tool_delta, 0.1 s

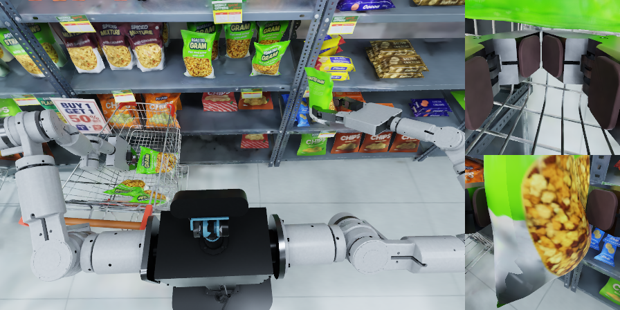R 394 820 733, -53 48 70, 83 14 54, 70. L -539 1302 712, 6 95 30, -1 30 -95, 16. Camera 928, 1 86 51, 100 -1 0

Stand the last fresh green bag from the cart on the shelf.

R501498500500500500485 L504495486500502501500
